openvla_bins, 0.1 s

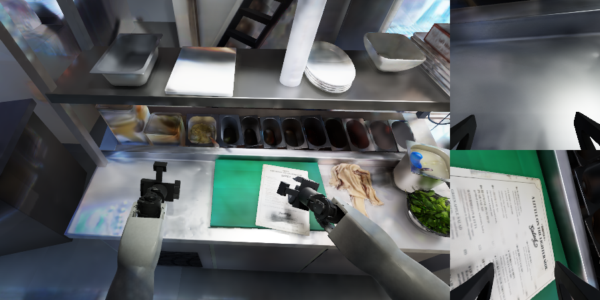R 255 137 834, -21 -17 96, 33 -94 -10, 55. L -233 125 847, -7 -20 98, 99 10 9, 89. Camera 821, 0 -63 -77

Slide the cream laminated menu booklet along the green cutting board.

124 129 129 129 128 105 158 128 128 128 128 128 128 253
